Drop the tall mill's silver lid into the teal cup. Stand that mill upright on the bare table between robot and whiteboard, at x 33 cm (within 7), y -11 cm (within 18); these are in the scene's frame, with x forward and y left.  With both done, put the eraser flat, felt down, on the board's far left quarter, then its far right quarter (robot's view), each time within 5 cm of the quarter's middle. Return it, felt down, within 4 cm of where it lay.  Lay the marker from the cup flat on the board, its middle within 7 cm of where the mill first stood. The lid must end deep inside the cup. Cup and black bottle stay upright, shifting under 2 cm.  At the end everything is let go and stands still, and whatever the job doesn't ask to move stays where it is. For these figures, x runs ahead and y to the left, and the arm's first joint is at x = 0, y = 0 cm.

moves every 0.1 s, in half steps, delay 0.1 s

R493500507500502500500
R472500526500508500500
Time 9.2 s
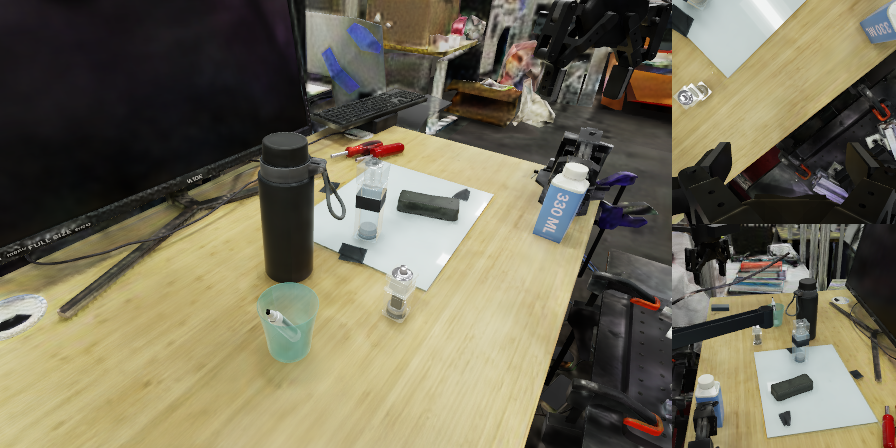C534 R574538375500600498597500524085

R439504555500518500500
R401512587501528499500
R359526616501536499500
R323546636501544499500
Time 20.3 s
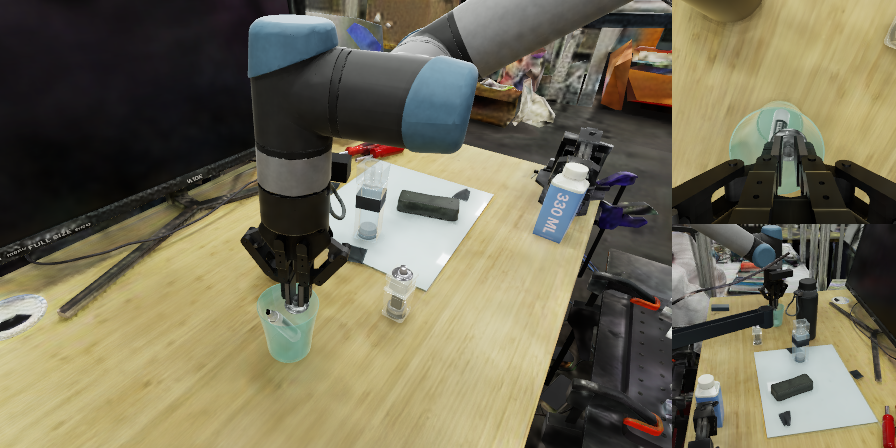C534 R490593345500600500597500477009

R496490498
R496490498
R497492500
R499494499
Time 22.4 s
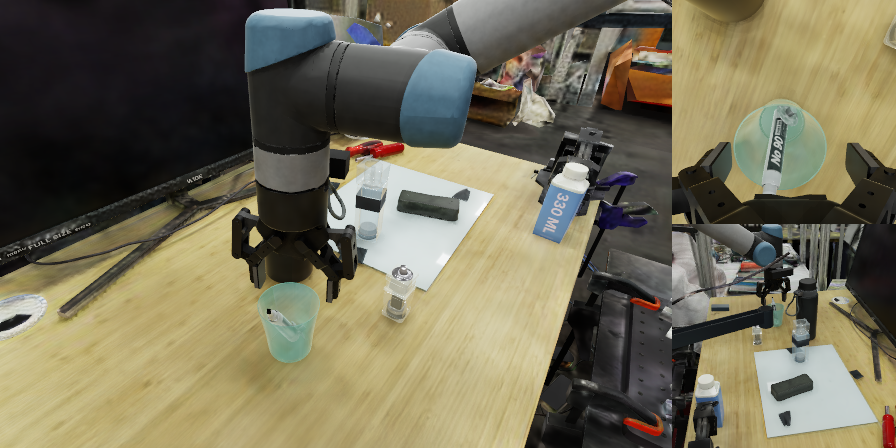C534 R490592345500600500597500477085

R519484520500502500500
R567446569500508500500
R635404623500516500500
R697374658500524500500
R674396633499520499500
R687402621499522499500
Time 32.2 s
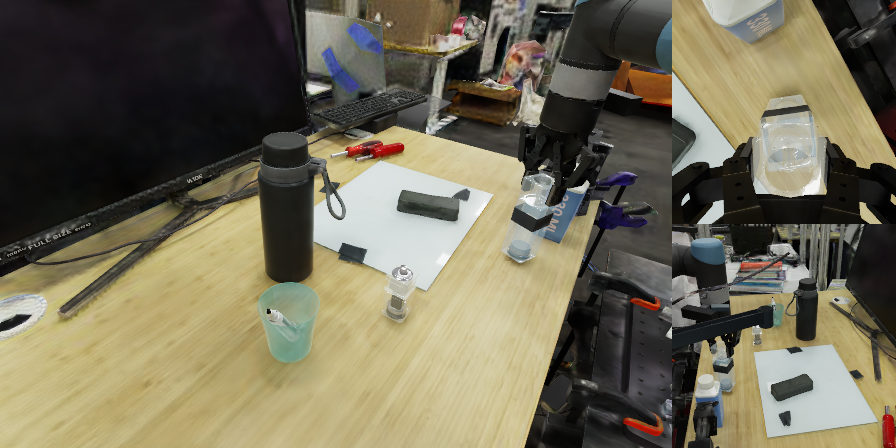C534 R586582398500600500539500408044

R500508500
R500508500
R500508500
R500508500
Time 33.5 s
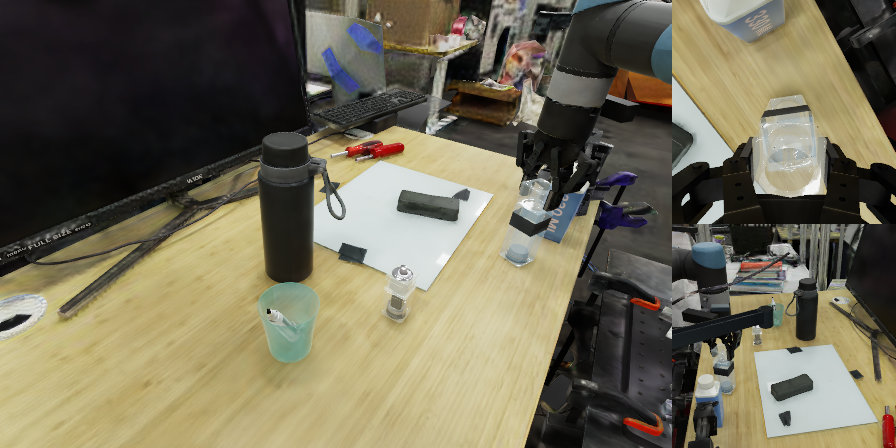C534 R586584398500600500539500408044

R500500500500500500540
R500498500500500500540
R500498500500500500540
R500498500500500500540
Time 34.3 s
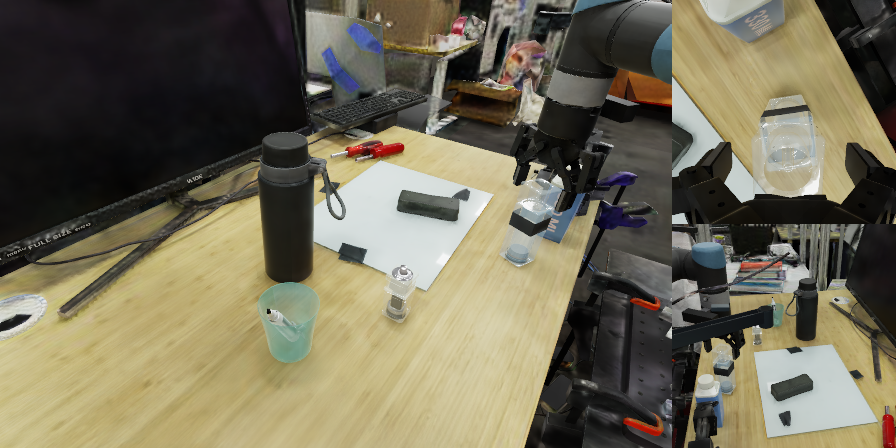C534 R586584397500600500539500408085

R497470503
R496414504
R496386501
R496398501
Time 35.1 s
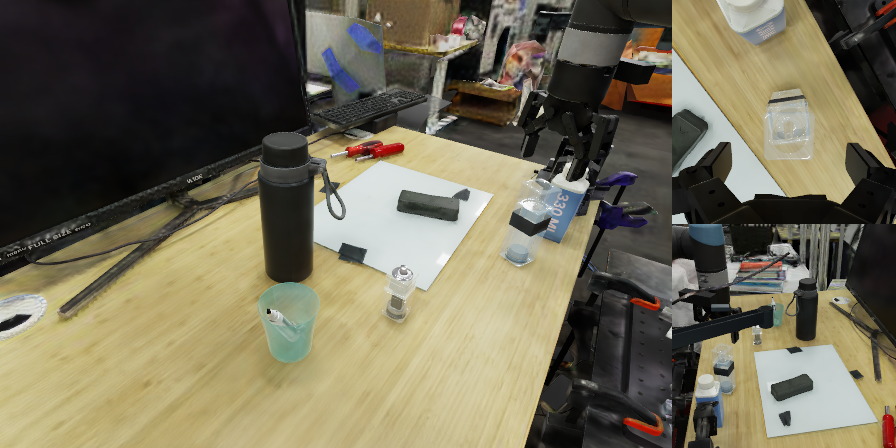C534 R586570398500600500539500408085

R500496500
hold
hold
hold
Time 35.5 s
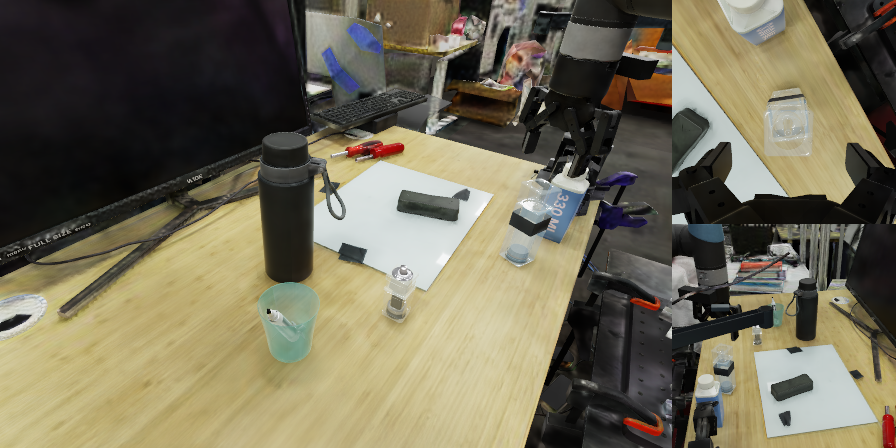C534 R586569398500600500539500408085

hold
hold
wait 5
R496500507499502499500
R484502524500510500500
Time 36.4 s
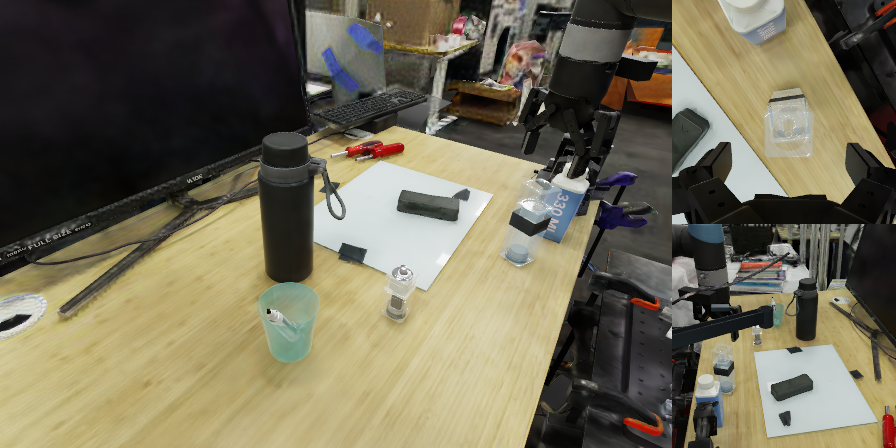C534 R586570398500600500539500408085

R466506548500522500500
R444514577500534500500
R423524605500546500500
R401540626500556500500
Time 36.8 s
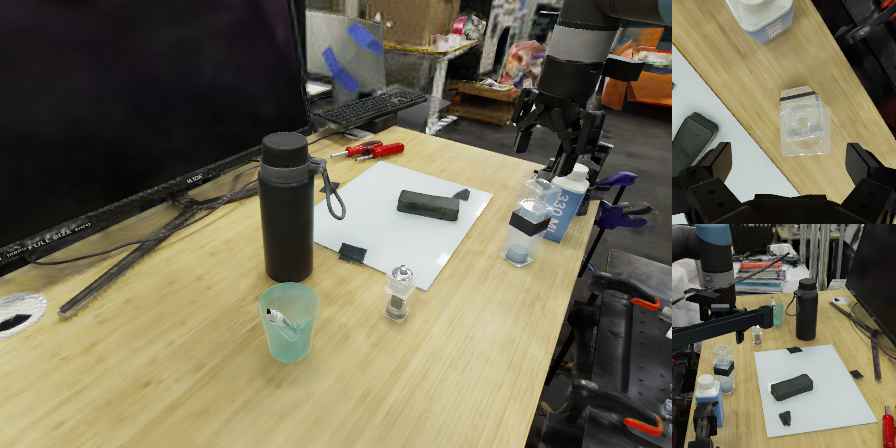C534 R582572404500600500529499404085

R382560641500564500500
R371580646501568501500
R364598641501570501500
R364608630501566501500
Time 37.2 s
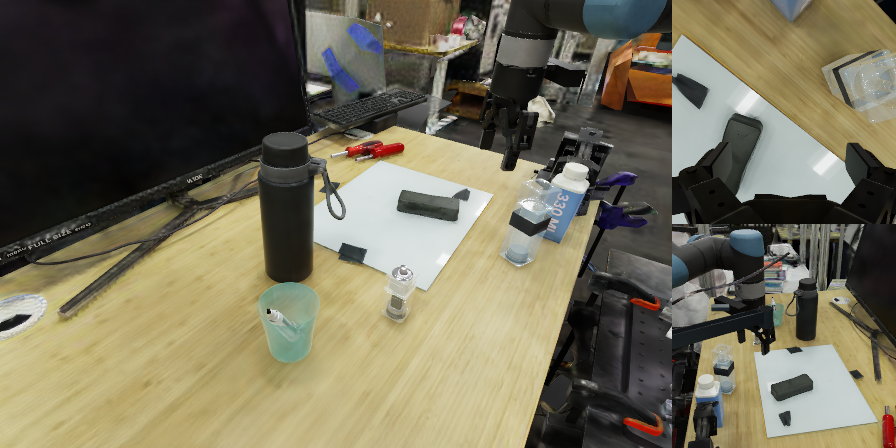C534 R568579421500600499503499400085

R375610612501560501500
R390602590500552500500
R416580565500538500500
R443554542500526500500
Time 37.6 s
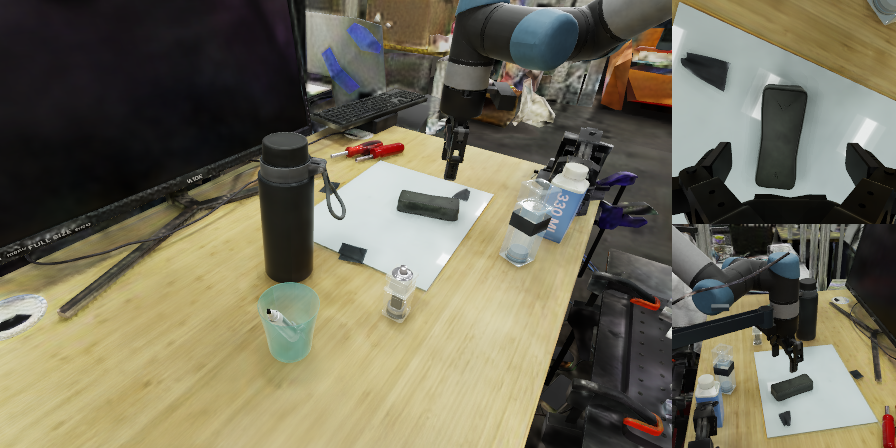C534 R554592433500600499478499402085

R465530524500514500500
R480514514503508500500
R487506507
R491500505
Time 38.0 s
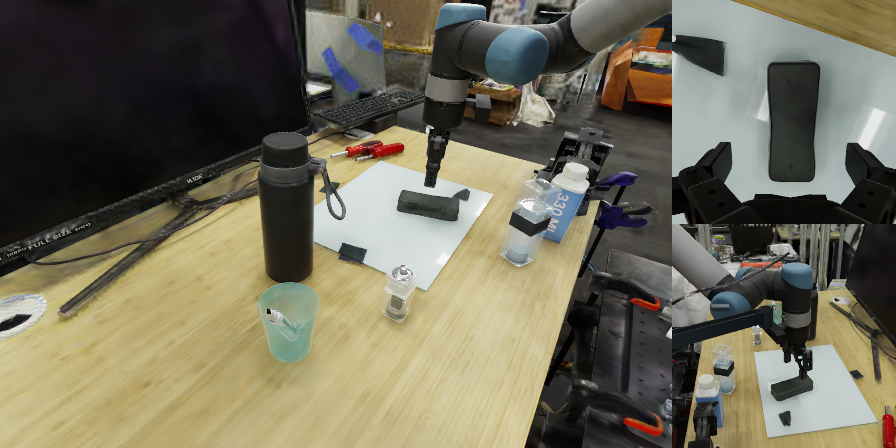C534 R551596436500600500472500404085

R494498503
R496498501
R497498500
hold
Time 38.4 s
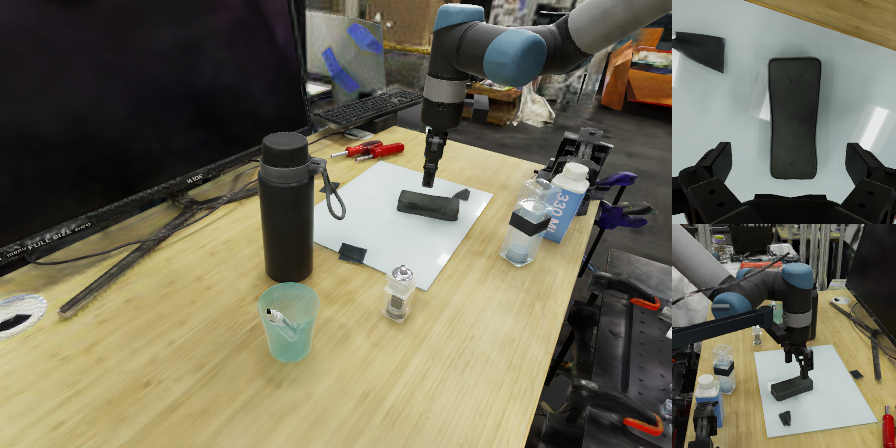C534 R550596436500600500472500404085

hold
R501532499
R507590490
R510620485
R512606483
R510578485
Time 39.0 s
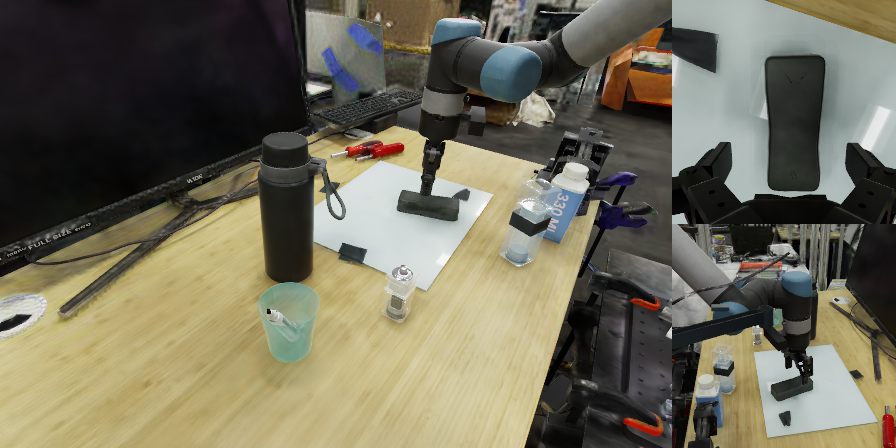C534 R550606436500600501472501404085

R509546489
R507524493
R506514495
R504508496
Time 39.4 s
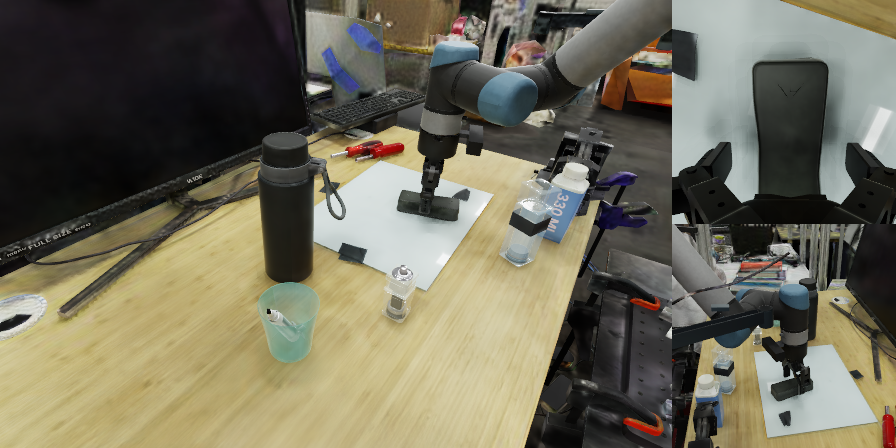C534 R551611435500600501472501404085

R503506497
R503502497
hold
hold
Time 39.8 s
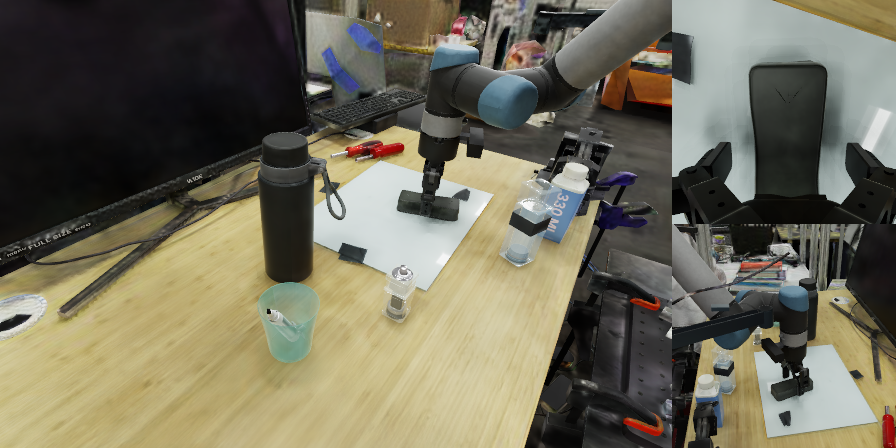C534 R551611434500600500472500404085

hold
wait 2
R499498501500500500460
R499496501500500500460
R499496501500500500460
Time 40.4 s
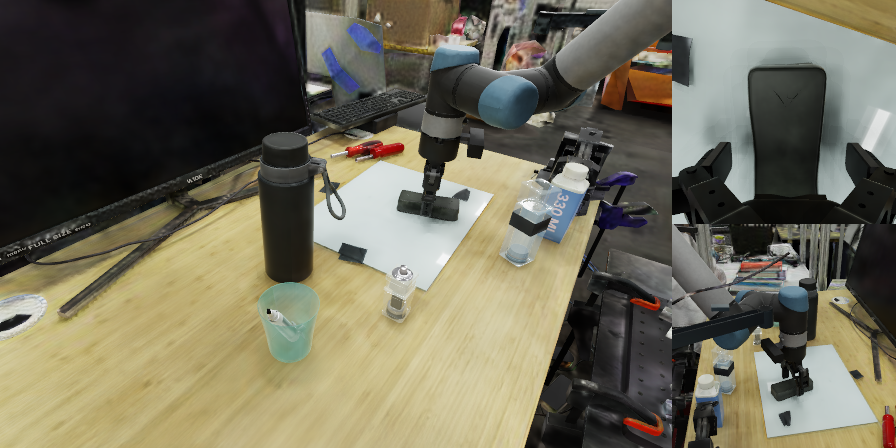C534 R551612434500600500472500404085

R500496503
R498496504500500500460
R498496504500500500465
R499486501500500500479
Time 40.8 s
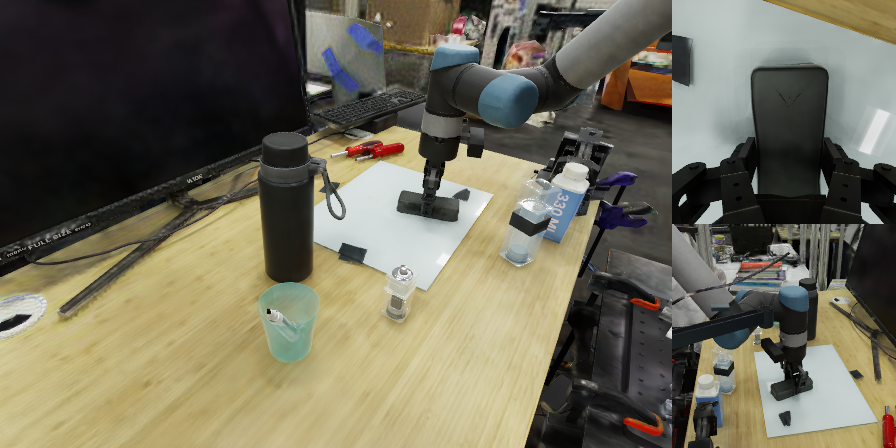C534 R551611434500600500472500404045

R499474501500500500480
R500476500500500500480
R500482500500500500480
R500490500
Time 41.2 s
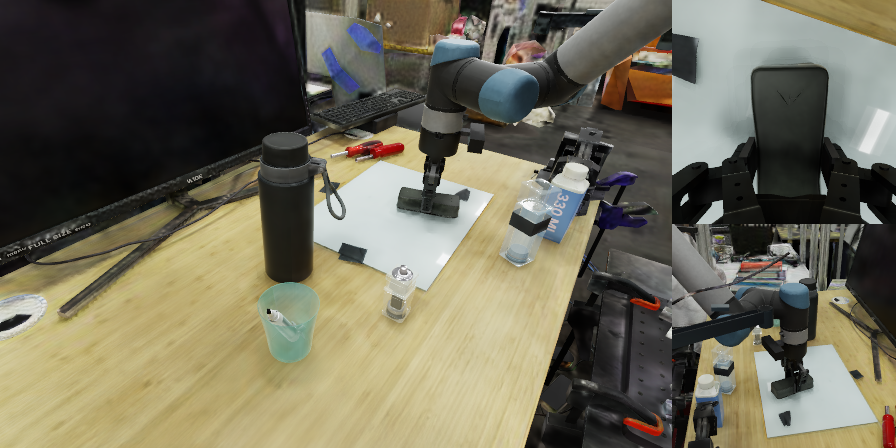C534 R551609434500600500472500404045

R500496500
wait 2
R475500499
R410500494
R327502479
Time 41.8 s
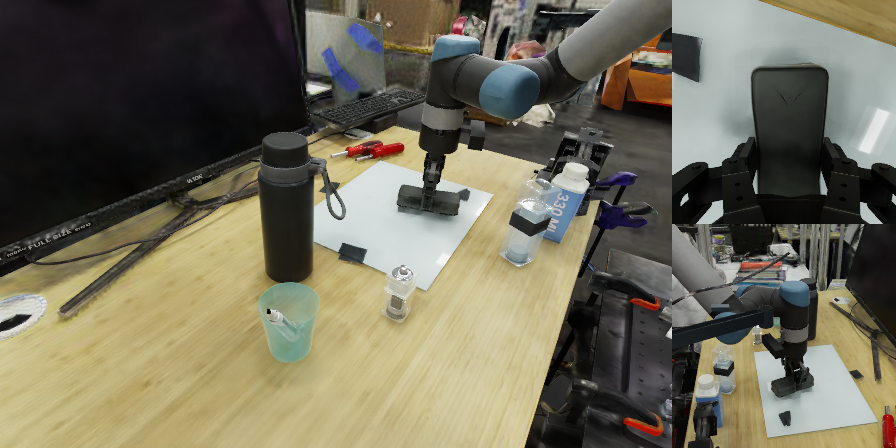C534 R549608435500600500472500404045

R252508455
R285510455
R276514436
R314514436
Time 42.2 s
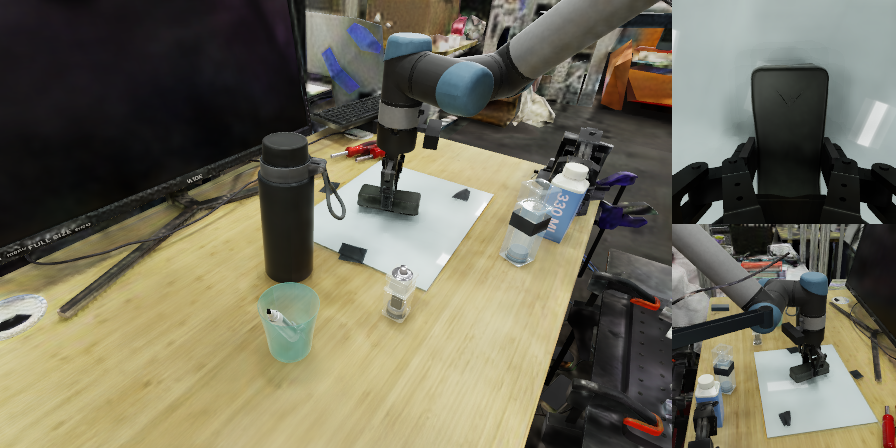C534 R524608431500600500472500404045

R366514448
R413512463
R453510476
R476508487
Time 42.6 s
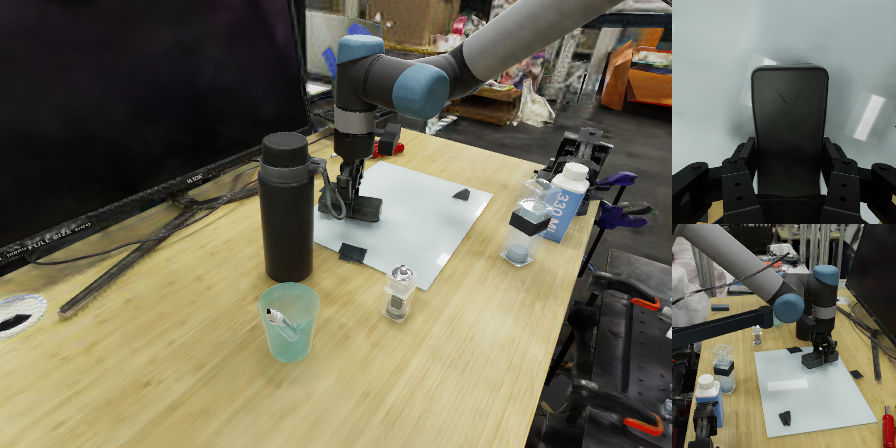C534 R508608426500600500472500404045

R489508491
R495508494
R499508496
R500506497
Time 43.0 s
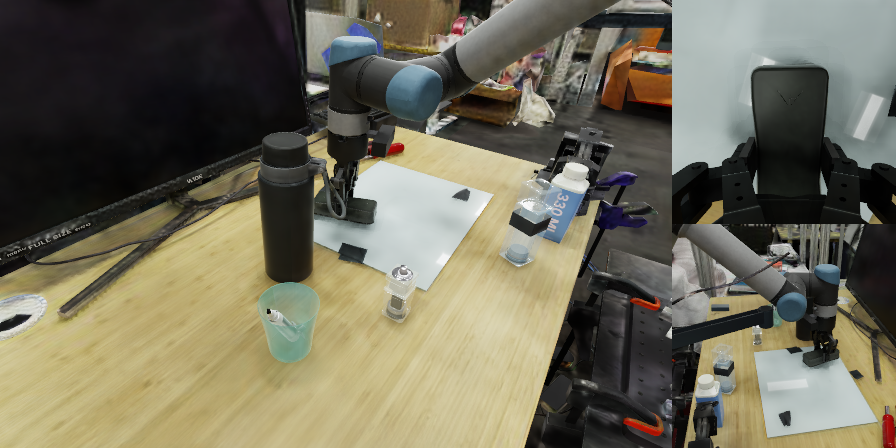C534 R507609425500600500472500404045

R501504499
hold
hold
R501502501
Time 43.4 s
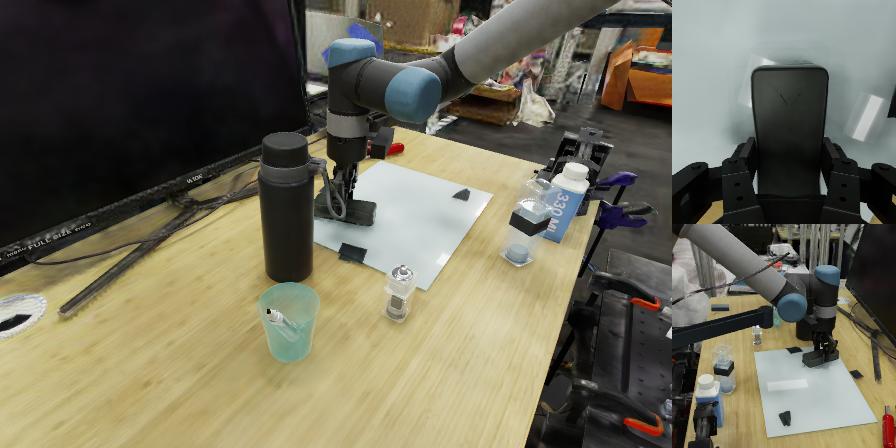C534 R507610424500600500472500404045

hold
R501504501
R501506501
R503508500
R503510500
R503510500
R503508500
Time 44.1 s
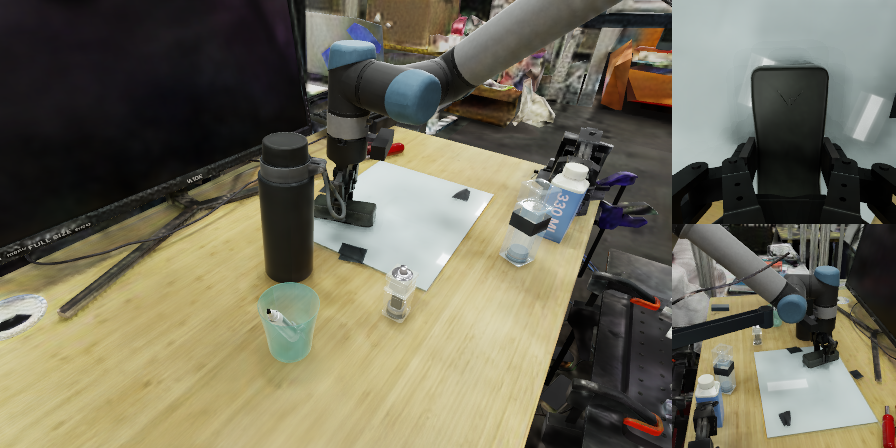C534 R507610424500600500472500404045

R501506501
hold
hold
hold
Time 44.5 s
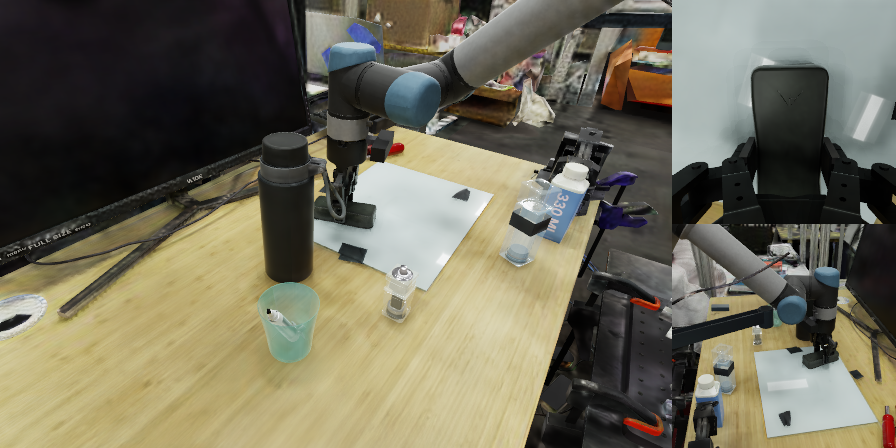C534 R507611424500600500472500404045

R501500501500500500521
R500500500500500500521
R500500500500500500521
R500500500500500500521
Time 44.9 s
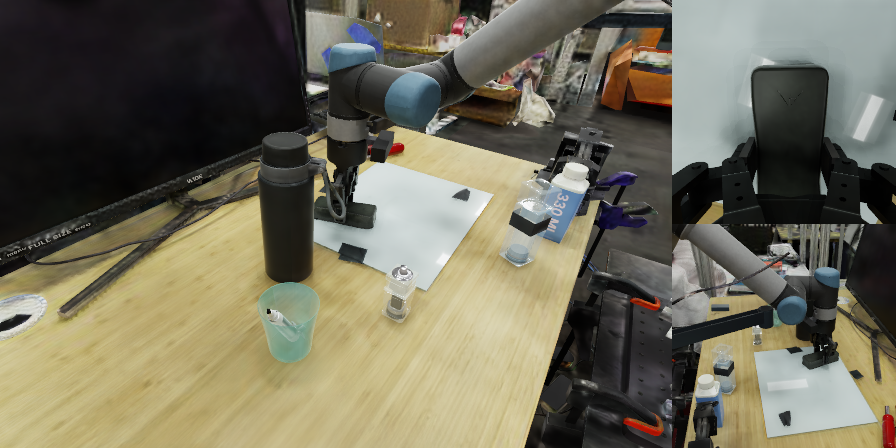C534 R507611425500600500472500404046

R500500500500500500520
hold
hold
hold
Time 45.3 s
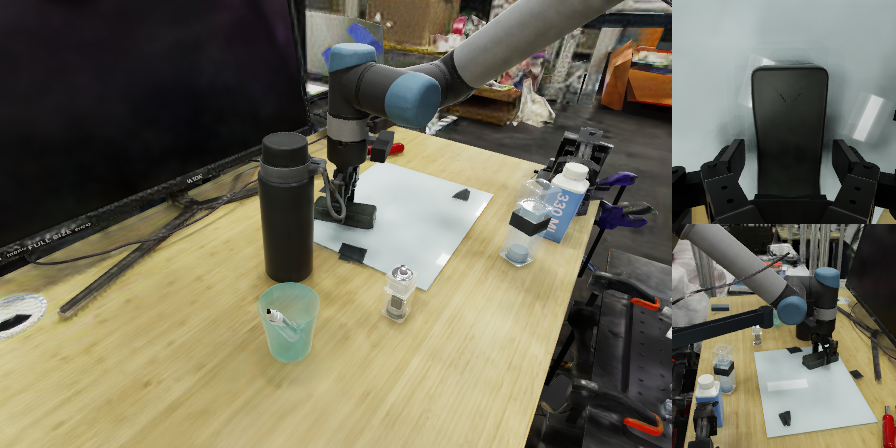C534 R507611425500600500472500404066

R500500500500500500460
R500500500500500500460
R500500500500500500460
hold
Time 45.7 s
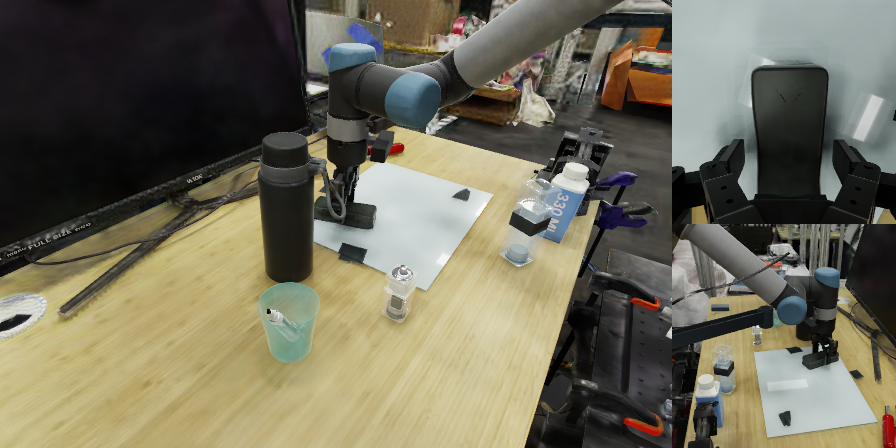C534 R507611425500600500472500404056

R500488500500500500469
R500476500500500500481
R500474500500500500480
R500476500500500500480
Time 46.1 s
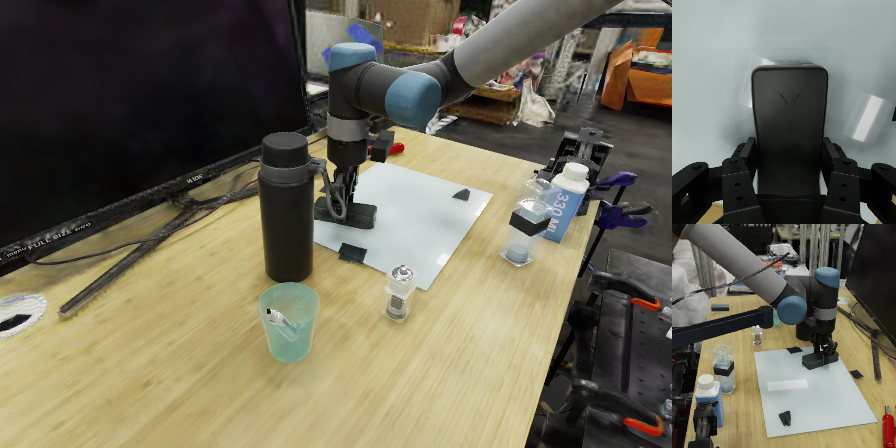C534 R507610424501600500472500404045

R499480501
R499486501
R497488503
R497490503
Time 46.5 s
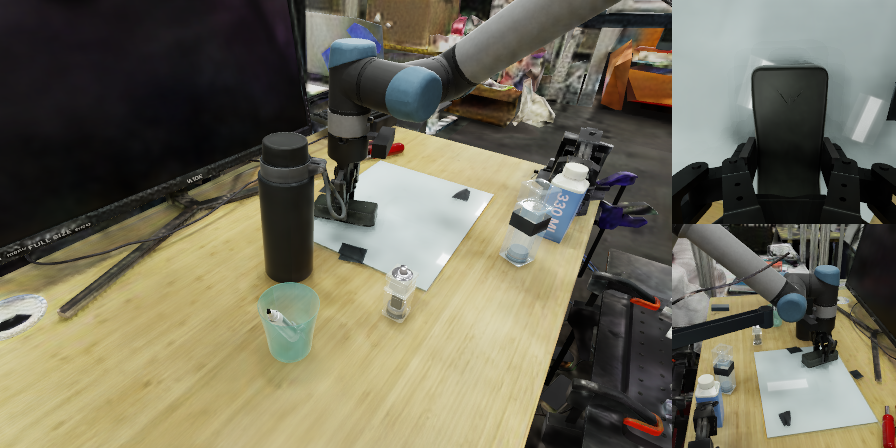C534 R507609424501600499472500404045

R497490503
R497492503
R499496501
hold
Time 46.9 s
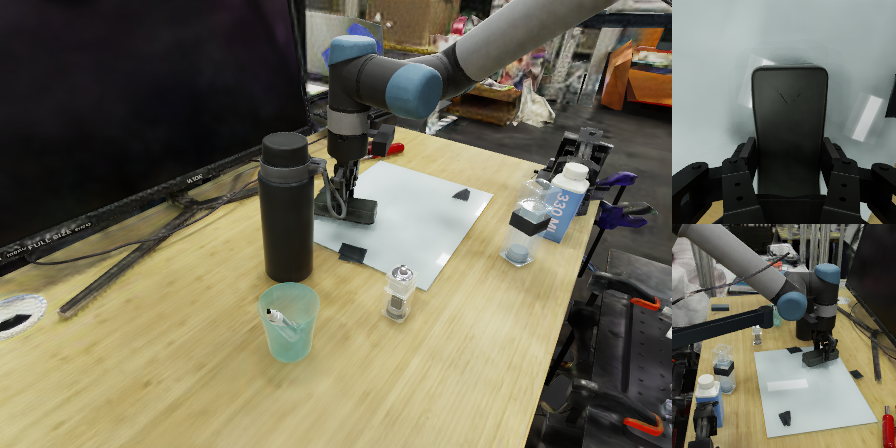C534 R507608425501600500472500404045

hold
hold
R528504548
R597508650
R675510745
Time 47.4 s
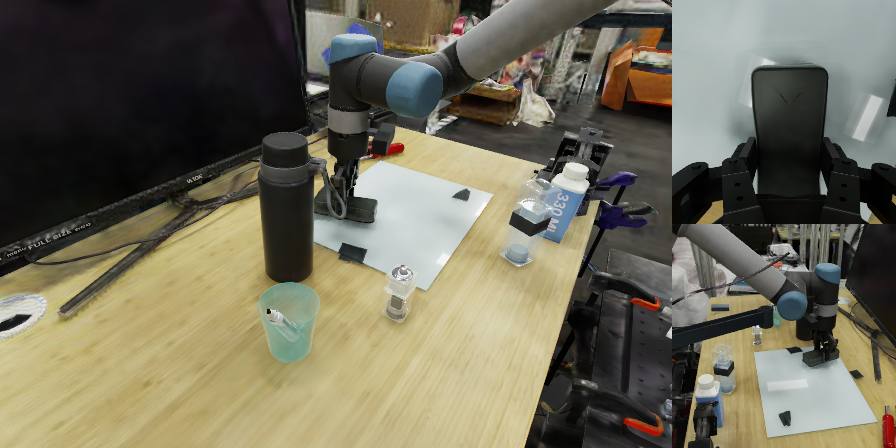C534 R509608428500600500472500404045

R663512723
R631512668
R621512641
R582512590
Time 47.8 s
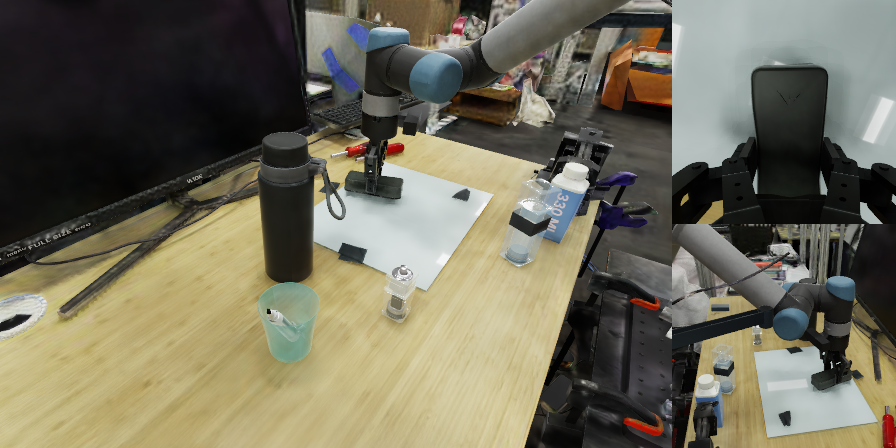C534 R527608453500600500472500404045

R559510560
R534510534
R518510516
R510508507
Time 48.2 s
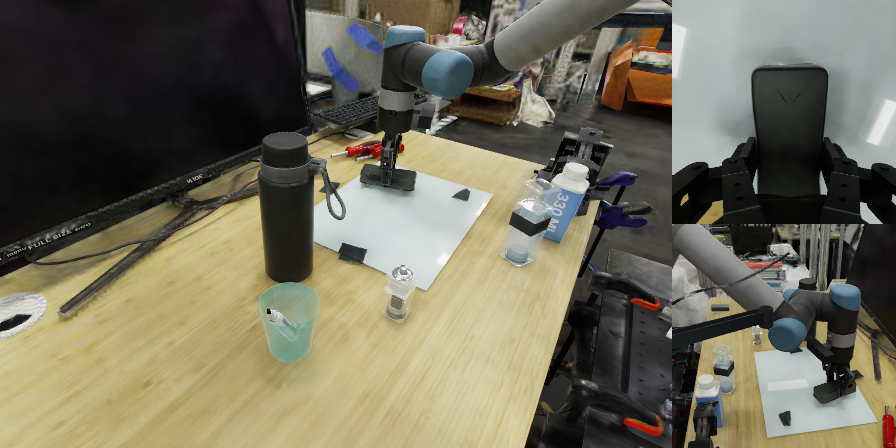C534 R533608461500600500472500404045

R506508503
R503508500
R501506499
R500504497
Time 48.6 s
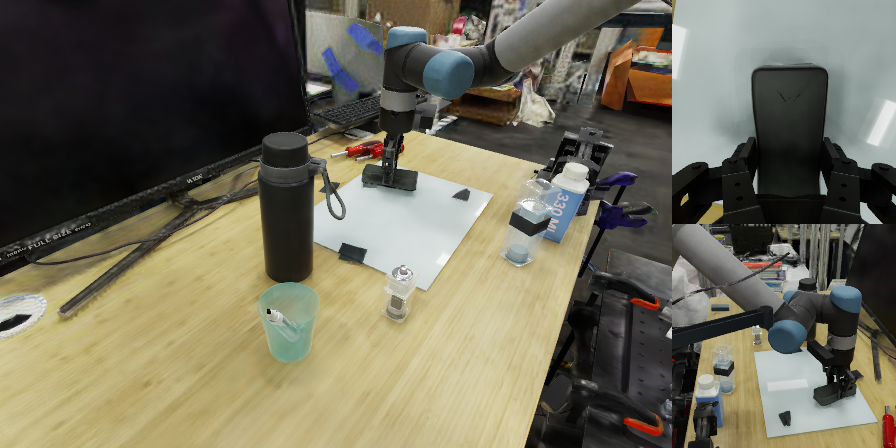C534 R534609461500600500472500404045

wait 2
R499502499
R499504499
R499506499
R499506499
R499508499
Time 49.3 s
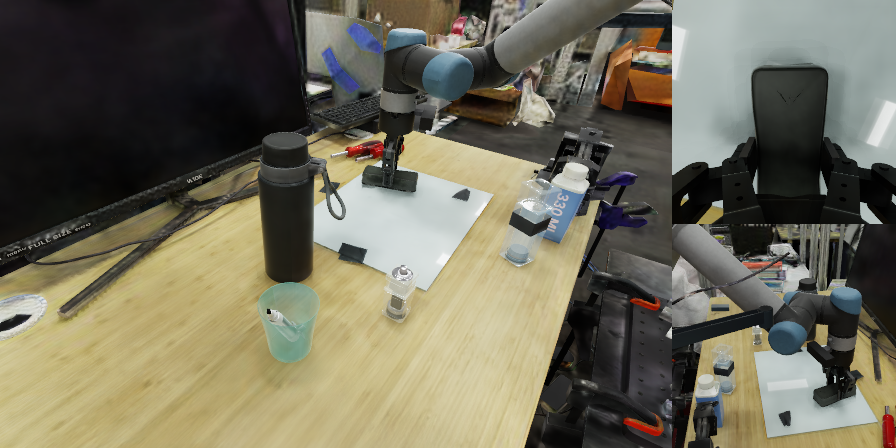C534 R534610461501600500472500404045

R500508497
R500508497
R500508497
R500506497
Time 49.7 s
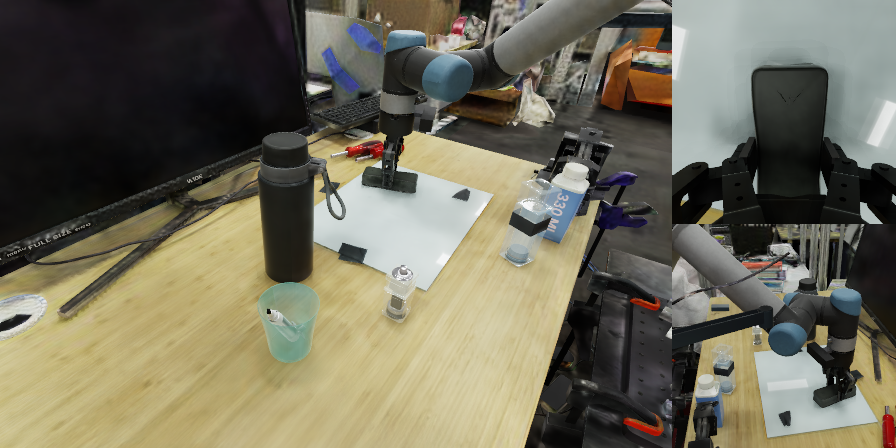C534 R534611461501600500472500404045

R499504499
hold
hold
R499502499500500500521
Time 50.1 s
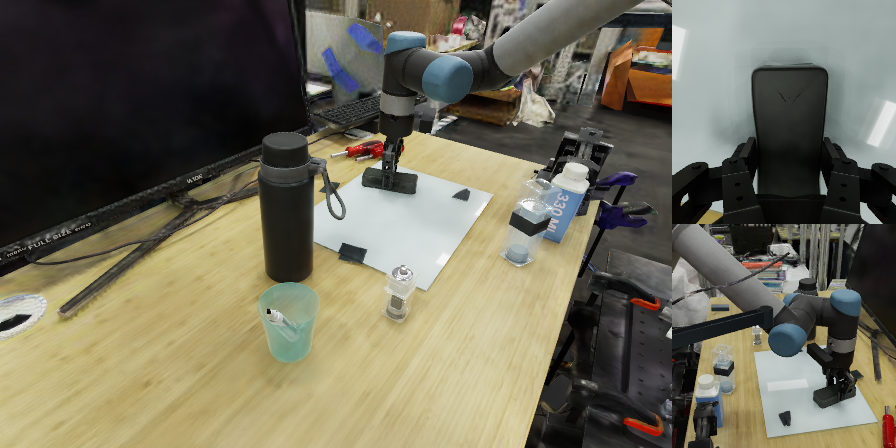C534 R534611461501600500472500404045

R499502499500500500521
R499502499500500500521
R501502499500500500521
R501502499500500500518
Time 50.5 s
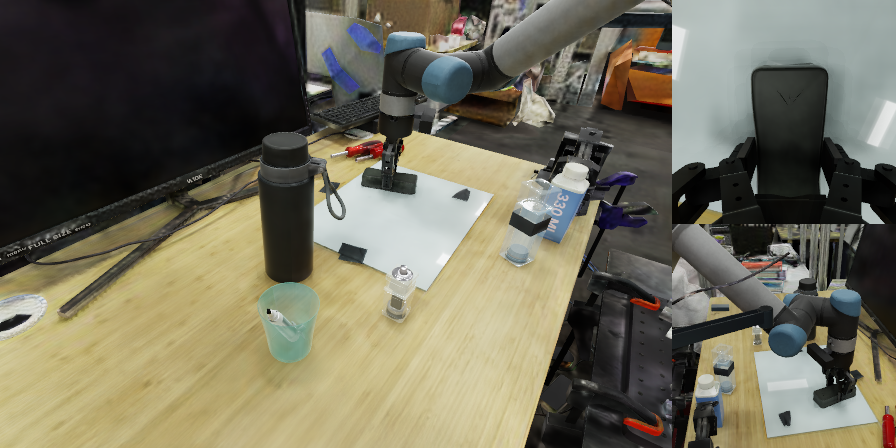C534 R534611461501600500472500404064

hold
hold
hold
hold
R500498500500500500460
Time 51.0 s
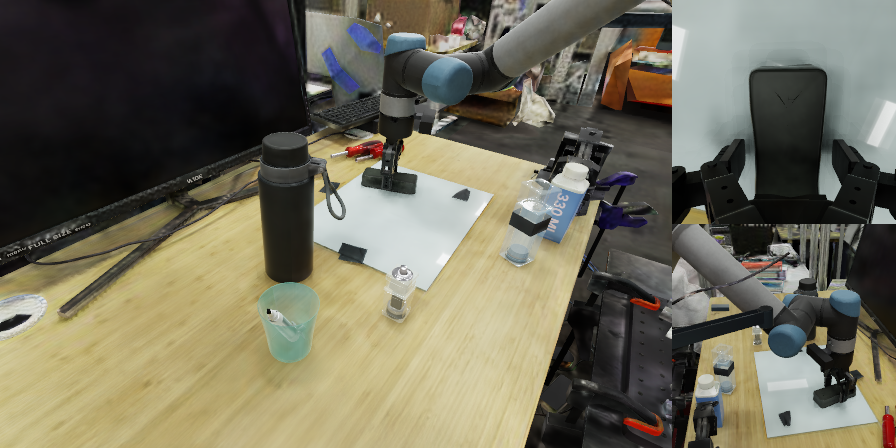C534 R534612461501600500472500404066

R499498501500500500460
R499498501500500500460
R501496501
R500484503501500501470
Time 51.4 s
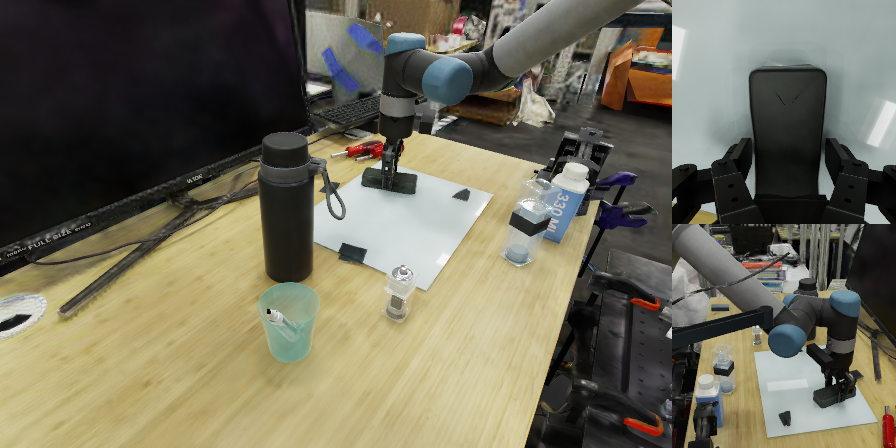C534 R534612461501600500472500404045

R499472501501500501480
R499472501501500501480
R499476501500500500480
R500482503
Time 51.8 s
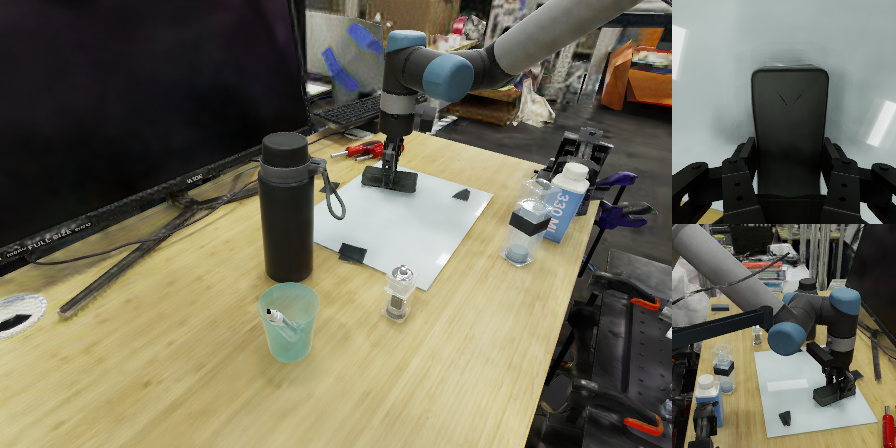C534 R534610461501600500472500404045

R500488503
R500490503
R500490503
R498492504
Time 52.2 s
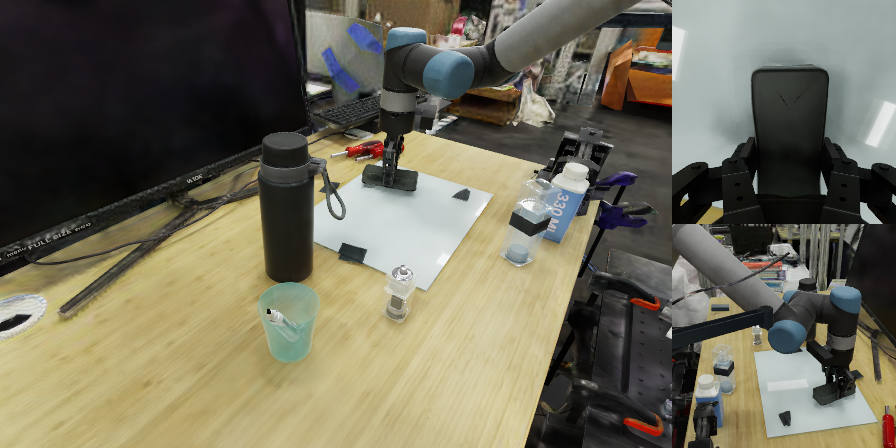C534 R534609460501600499472500404045

R500494503
R500496503
hold
hold
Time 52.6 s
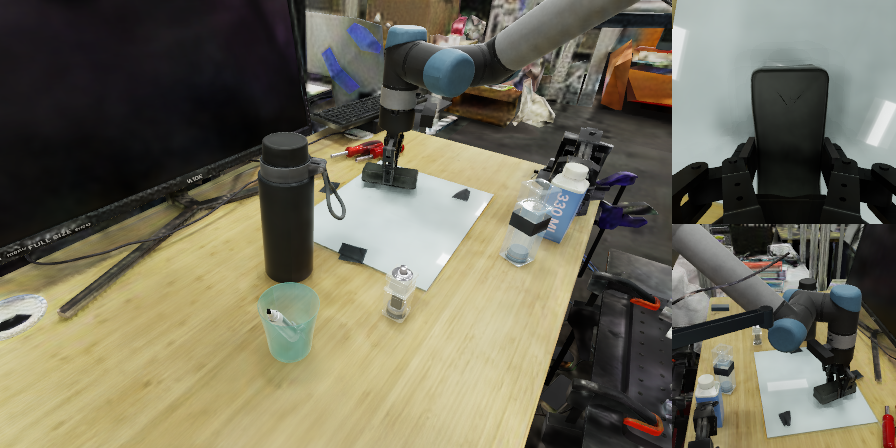C534 R534608461501600500472500404045

hold
R507502488
R527502461
R552504421
R579508379
R597510352
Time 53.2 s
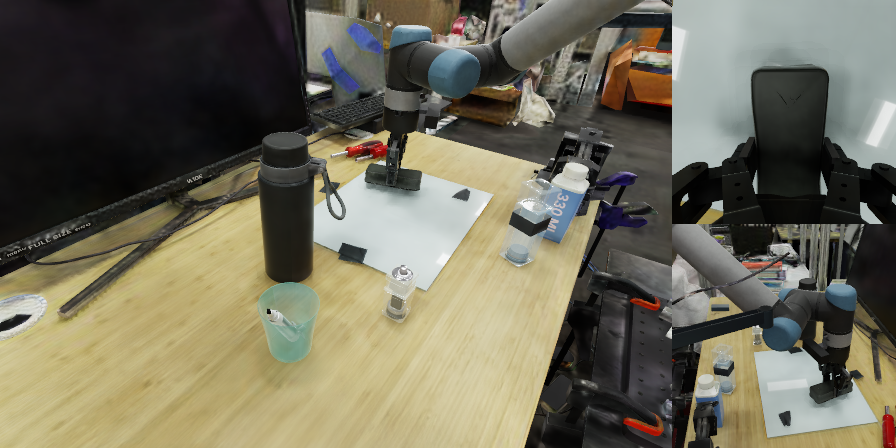C534 R538608455500600500472500404045

R600512343
R585512365
R560510403
R539508439
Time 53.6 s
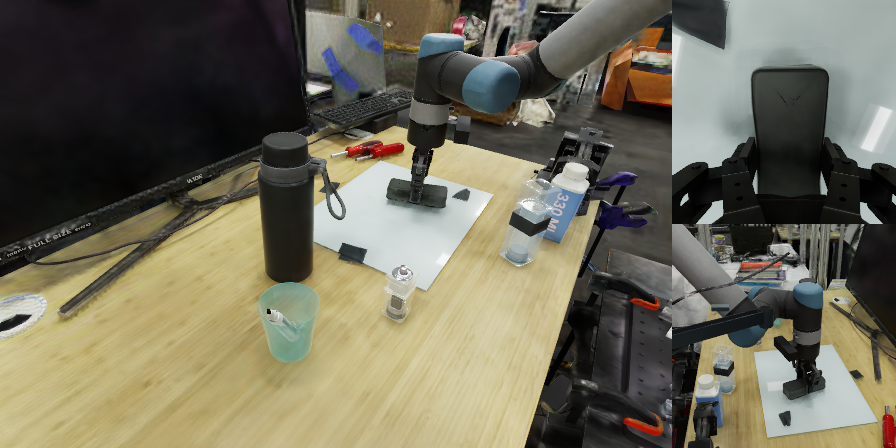C534 R549609439500600500472500404045

R521506467
R510504482
R505504490
R503502494
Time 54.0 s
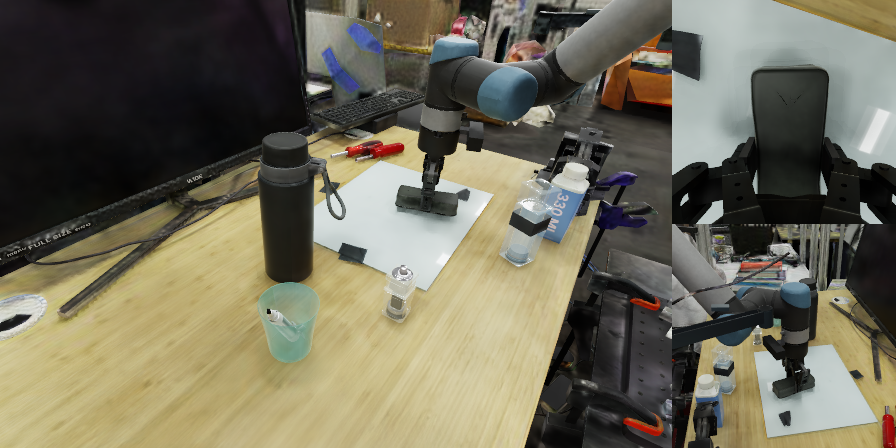C534 R551609435500600500472500404045

R502502496
hold
hold
hold
